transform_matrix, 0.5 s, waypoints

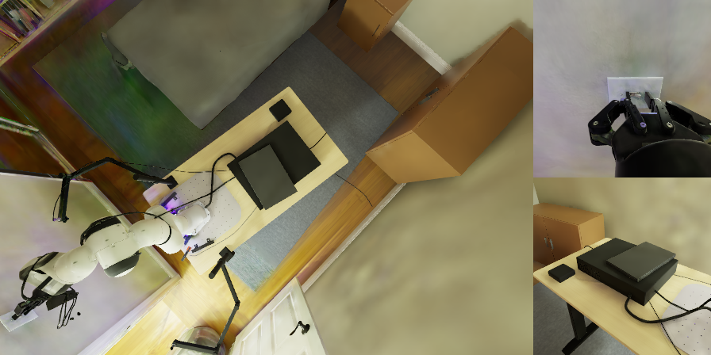R -60 -676 360, 15 -99 1, -1 1 100, 34. Camera 194 489 1452, -8 6 -99, 60 80 0
matrix: 0.989 -0.007 0.148 -0.060 0.148 0.008 -0.989 -0.676 0.006 1.000 0.009 0.360; gripper: 0.034

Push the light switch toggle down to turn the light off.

matrix: 0.989 -0.001 0.149 -0.057 0.149 0.002 -0.989 -0.676 0.001 1.000 0.002 0.359
